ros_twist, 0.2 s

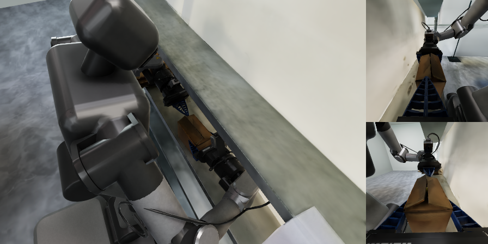R 292 -44 82, -10 98 -14, 99 10 0, 82. L 292 71 113, 10 -98 -18, -99 -10 1, 0. Camera 0 -501 825, 28 58 -77, 90 -43 0

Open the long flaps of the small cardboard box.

right_twist: {linear: {x: 0.002, y: -0.002, z: 0.000}, angular: {x: 0.00, y: 0.00, z: 0.00}}
right_gripper: {position: 0.068}
left_twist: {linear: {x: 0.009, y: -0.002, z: 0.020}, angular: {x: 0.00, y: 0.00, z: 0.00}}
left_gripper: {position: 0.000}
